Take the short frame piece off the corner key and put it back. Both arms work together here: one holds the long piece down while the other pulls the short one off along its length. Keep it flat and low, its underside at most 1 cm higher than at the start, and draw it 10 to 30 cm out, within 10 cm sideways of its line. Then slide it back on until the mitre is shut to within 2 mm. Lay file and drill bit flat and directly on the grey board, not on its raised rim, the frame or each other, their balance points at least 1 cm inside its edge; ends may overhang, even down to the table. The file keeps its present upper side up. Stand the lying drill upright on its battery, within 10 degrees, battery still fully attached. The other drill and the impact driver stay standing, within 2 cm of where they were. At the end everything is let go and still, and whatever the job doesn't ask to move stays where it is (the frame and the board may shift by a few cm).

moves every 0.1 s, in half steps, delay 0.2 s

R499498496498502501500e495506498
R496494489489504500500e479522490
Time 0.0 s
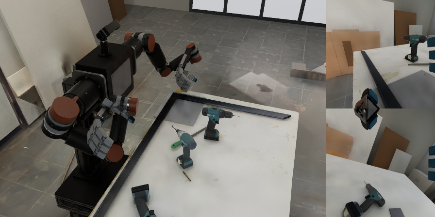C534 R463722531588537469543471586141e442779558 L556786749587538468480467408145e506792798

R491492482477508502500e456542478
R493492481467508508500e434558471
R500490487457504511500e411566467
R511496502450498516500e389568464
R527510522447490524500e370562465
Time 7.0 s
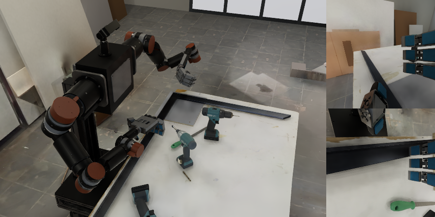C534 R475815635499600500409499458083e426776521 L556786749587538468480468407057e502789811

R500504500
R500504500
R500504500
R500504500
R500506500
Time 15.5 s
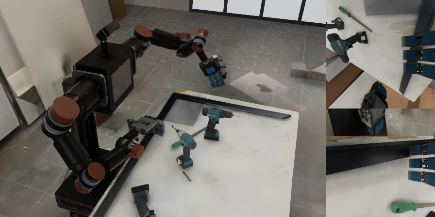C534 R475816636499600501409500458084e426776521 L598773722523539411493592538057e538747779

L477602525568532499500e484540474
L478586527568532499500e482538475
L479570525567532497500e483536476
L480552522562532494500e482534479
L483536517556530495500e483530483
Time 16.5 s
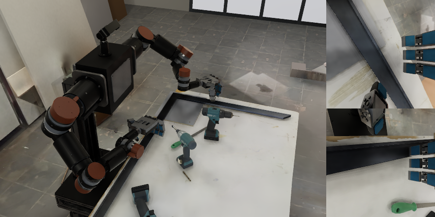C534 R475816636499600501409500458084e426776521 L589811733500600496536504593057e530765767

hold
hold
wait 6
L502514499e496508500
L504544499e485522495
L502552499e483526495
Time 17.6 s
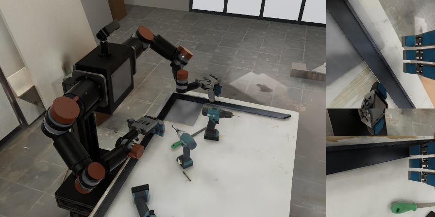C534 R475816636499600501409500458084e426776521 L589812733501600503540497592057e529766766

L498528501e491512499
L500506500
hold
hold
hold
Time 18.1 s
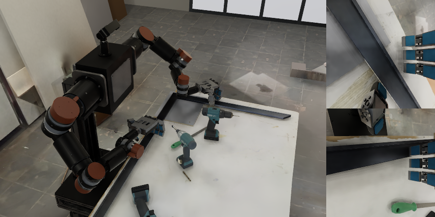C534 R475816636499600501409500458084e426776521 L589819733501600503540497592057e526770765

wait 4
L500502500
L500504500
L498504501
L500504500
L500506500
L500506500
L500504500
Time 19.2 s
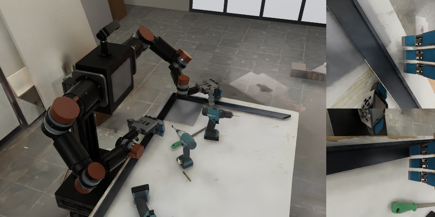C534 R475816636499600501409500458084e426776521 L589820733501600503540497592057e526770765

L500504500
L500504500
L500506500
L500506500
L498504501
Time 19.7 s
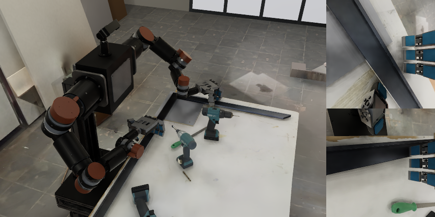C534 R475816636499600501409500458084e426776521 L589821733501600503540497592057e526771764

L498504501
L500500500
hold
hold
hold
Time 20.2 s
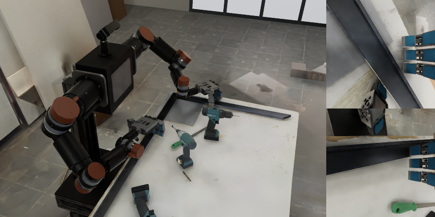C534 R475816636499600501409500458084e426776521 L589821733501600503540497592057e526771764

hold
L500496500500500500491
L500494500500500500491
L500496500500500500478
L500500500500500500477
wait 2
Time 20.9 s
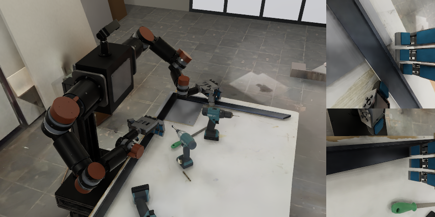C534 R475816636499600501409500458084e426776521 L589821733501600503540497592029e526771764

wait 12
L500498500
L502494499
L508496497
L511498496
L515498494
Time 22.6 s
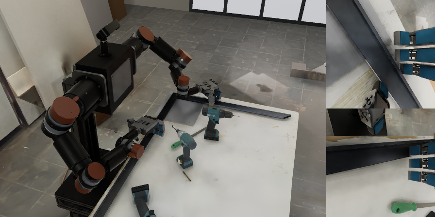C534 R475816636499600501409500458084e426776521 L589820733501600503540497592027e526770764

L517498494
L521500492
L524500491
L517498494
L519498493
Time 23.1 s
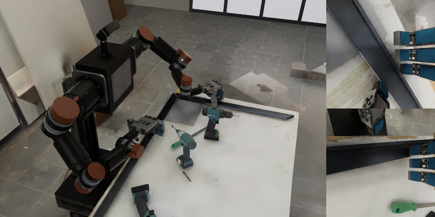C534 R475816636499600501409500458084e426776521 L594820731501600503540497592027e526769762

L524500491
L517498494
L517498494
L524500491
L517500494
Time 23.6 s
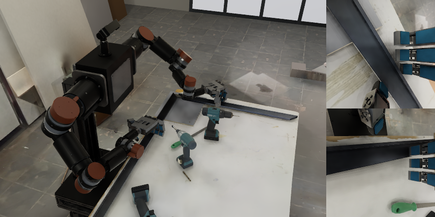C534 R475816636499600501409500458084e426776521 L599820729501600503540497592027e526768759

L515498494
L521498492
L518500491
L516500492
L517498494
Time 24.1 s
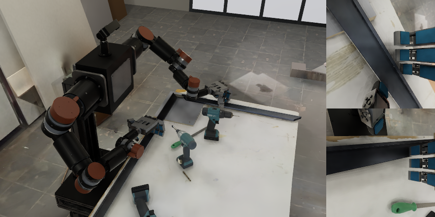C534 R475816636499600501409500458084e426776521 L604820727501600503540497592027e526767754

L515498494
L513498495
L511498496
L511500496
L509500497
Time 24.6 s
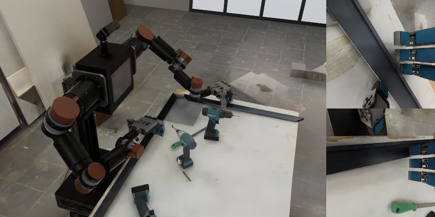C534 R475816636499600501409500458084e426776521 L608820726501600503540497592027e525765750

L509498497
L509498497
L507498495
L505500496
L506500498
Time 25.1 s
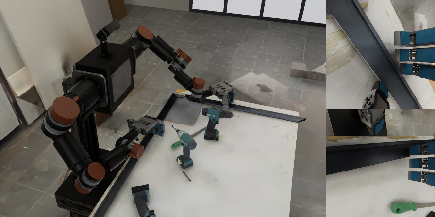C534 R475816636499600501409500458084e426776521 L611820725501600503540497592027e525764746

L506498498
L506498498
L504500499
L504500499
L506498498
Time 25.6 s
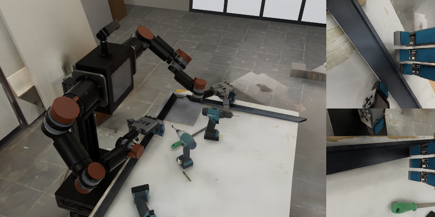C534 R475816636499600501409500458084e426776521 L612820724501600503540497592027e524762744

L506498498
L504498499e494506496
L504498499e494508496
L504502499
L504500499
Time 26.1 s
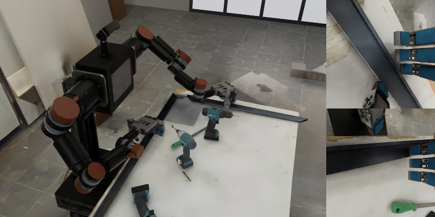C534 R475816636499600501409500458084e426776521 L614820724501600503540497592027e523762742

L504500499
L504500499
hold
hold
hold
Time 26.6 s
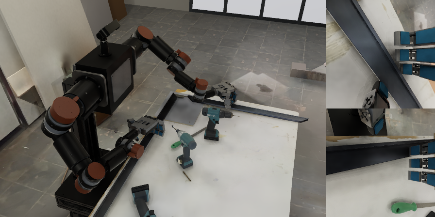C534 R475816636499600501409500458084e426776521 L614821724501600503540497592027e523762740

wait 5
L491500503499502498500
L481500507
L484502508499504498500
L485500506
L484500508501500497500
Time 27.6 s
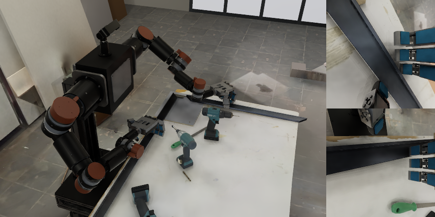C534 R475816636499600501409500458084e426776521 L612820724502600502541497591026e524764746

L491502505
L491502503499500498500
L487500505499500496500
L492500503
L492502503
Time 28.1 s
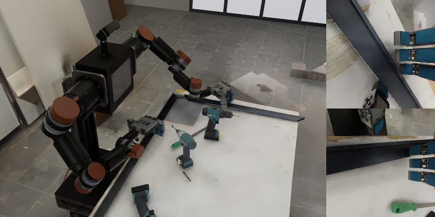C534 R475816636499600501409500458084e426776521 L609820726504600502541496591026e524767751

L491500503499500498500
L493500505
L493502505
L491502503
L492500503
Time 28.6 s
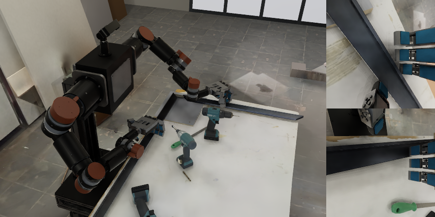C534 R475816636499600501409500458084e426776521 L607820727506600502541496591026e524769754

L494500502499500498500
L494500502
L494502502
L494502502
L494500502
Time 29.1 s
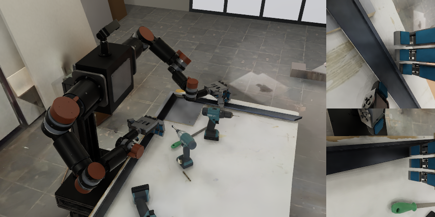C534 R475816636499600501409500458084e426776521 L605820727507600501541496591026e524770755

L497500503
L497500503
L494500502
L494502502
L496502501
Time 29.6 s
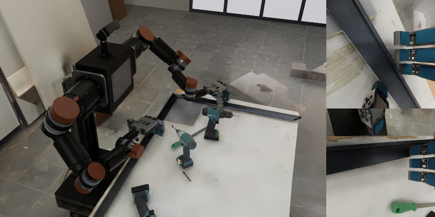C534 R475816636499600501409500458084e426776521 L604820728507600501541496591026e524770757

L496500501
L494500502
L494502502
L496502501
L496500501
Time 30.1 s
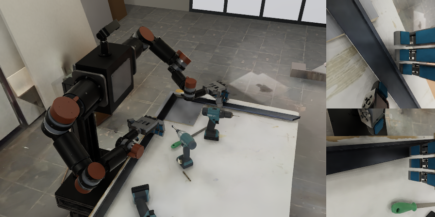C534 R475816636499600501409500458084e426776521 L602820728507600501541496591026e524771757

hold
hold
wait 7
L493500505501500502500
L484498508501500504500
L482498509
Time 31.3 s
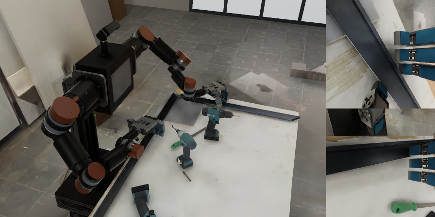C534 R475816636499600501409500458084e426776521 L601820728506600501541496591026e524771758

L484500508
L483500506
L485500506
L491500503
L491500503
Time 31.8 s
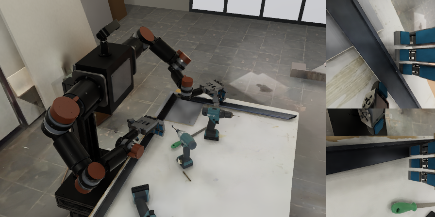C534 R475816636499600501409500458084e426776521 L597820730505600502541496591026e525772762

L489500504
L489500504
L491500503
L491500503
L491500503
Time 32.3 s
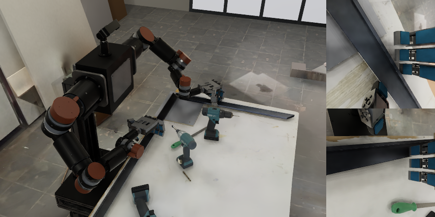C534 R475816636499600501409500458084e426776521 L594820731505600502541496591026e525772764

L492500503
L496500501
L496502501
L494502502501500502500
L494500502
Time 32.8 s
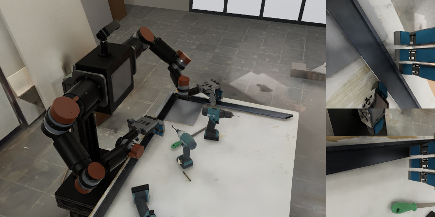C534 R475816636499600501409500458084e426776521 L592820732505600502541496591026e525773765

L496500501
L496500501501500502500
L494500502
L496500501
L496500501
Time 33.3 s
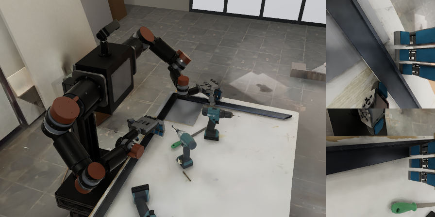C534 R475816636499600501409500458084e426776521 L591820733504600502541496591026e525773765

L496500501
L496500501
L496500501
hold
L496500501
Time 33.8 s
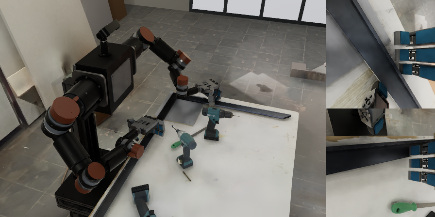C534 R475816636499600501409500458084e426776521 L590820733504600502541496591026e525773766

L496500501
L496500501
hold
hold
hold
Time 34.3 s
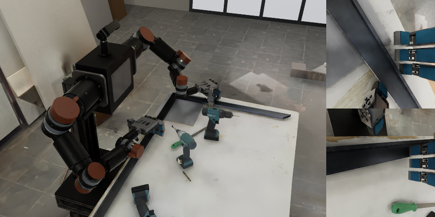C534 R475816636499600501409500458084e426776521 L589820733504600502541496591026e525773766

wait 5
L500500500501500502514
L500500500501500502514
L500500500500500500515
L500500500500500500511
R500492500500500500505 L500498500500500500514
R500480500500500500505 L500498500500500500510
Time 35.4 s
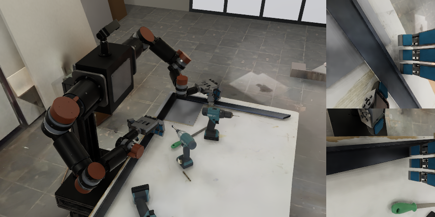C534 R475816636499600501409500458084e426776521 L589820733503600503541496591042e525773766

R500474500 L500498500500500500505
R500460500500500500514 L500476500
R500446500500500500514 L501454502
R500466500500500500506 L503462501
R501492502 L502478499
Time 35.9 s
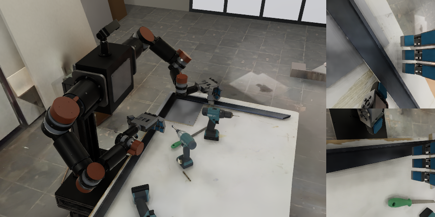C534 R475809635499600500409499458097e426776520 L588817733503600503541496591052e526772767

L500484500
L500486500
L500486500
L500488500
L502490499
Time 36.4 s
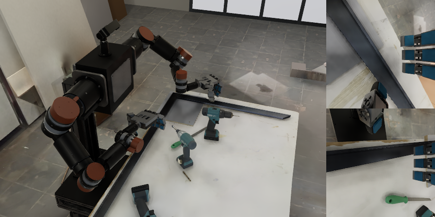C534 R475806636499600500409499458100e426777521 L589811734503600503541496591052e528768768

L500490500
L500490500
L500492500500500500489
L500494500500500500489e496508500
L500494500e494510500
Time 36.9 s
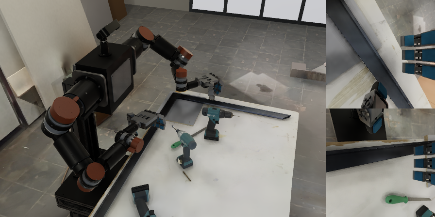C534 R475806636499600500409499458100e426777521 L589808733503600503541496591049e528767768

L500496500
Re492508501 L500494500
Re492508501 L500494500
L500494500
L500494500
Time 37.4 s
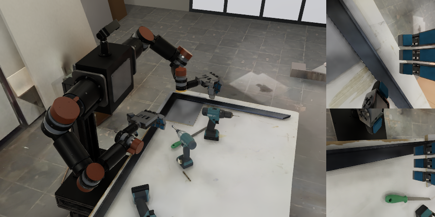C534 R475807635500600499409500458100e425777521 L589807734503600503541496591040e528768768

L500496500
L500496500
L500494500
L500494500
L500494500e496508500
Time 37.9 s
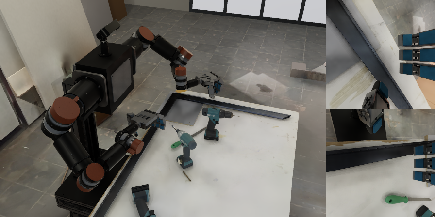C534 R475807635499600500409499458100e425777521 L589806734503600503541496591040e528768769

L500496500e496510500
hold
hold
hold
hold
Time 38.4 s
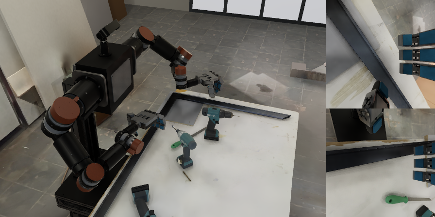C534 R475807636499600500409499458100e424778521 L589805734503600503541496591040e528768769

R504500492e494500496
R510500471496506501500e483504489
R517504443492512507500e470506483
R525500416489514504500e459508475
R513502397488514509500e445508471
R504498383487512511500e435508468
R491494376489508510500e431506468
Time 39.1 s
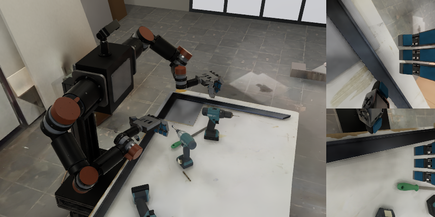C534 R479807621495600493406493466100e417779517 L589805733503600503541496591040e528768769

R475486375489502506500e424504468
R462480380491498505500e423500471
R457472390494494500500e426496474
R453468402496490495500e430492479
R455464418498490494500e438492482
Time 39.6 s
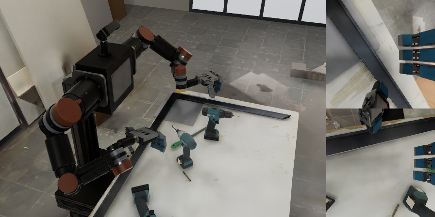C534 R473803588490598482406485469101e399780509 L589805733503600503541496591040e528768769

R459468436497492492500e450490486
R470474453497492492500e462492490
R481484473500496496500e479496495
R494494489e491498499
hold
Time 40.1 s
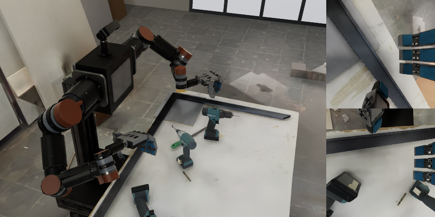C534 R463795570498598479409490461101e385778505 L589805733503600503541496591040e528768769

hold
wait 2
R504502492e504498499
R517508470496502500500e506498498
R530514442492504496500e507496495
R540518417492506495500e505496496
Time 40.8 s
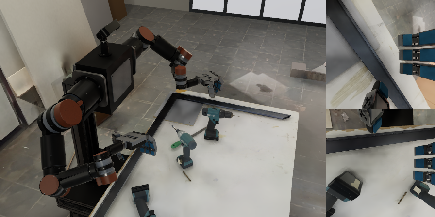C534 R463795568498598479408490461101e384778505 L589805733503600503541496591040e528768769

R545522396492508495500e504494494
R544522382491508493500e506494493
R539520373493508492500e506494493
R533516371496508489500e506492493
R528512373497510486500e504494494
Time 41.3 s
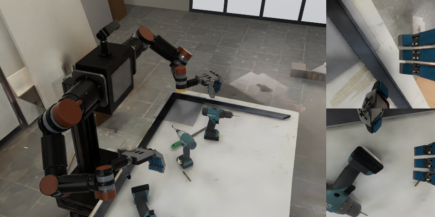C534 R474801541503595470406493467101e385776504 L589805733503600503541496591040e528768769

R520508380497510486500e504494494
R511506391499508485500e504494494
R506502406501508485500e502494495
R502500425501508487500e501496497
R501500444500506489500e501498497
